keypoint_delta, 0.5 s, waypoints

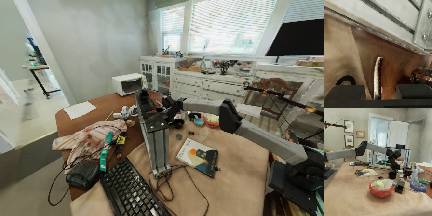R 27 499 630, -46 84 28, -52 -51 68, 10. Camera 516, -1 51 86, 100 1 0

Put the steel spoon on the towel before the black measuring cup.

R498446503477480524490486509
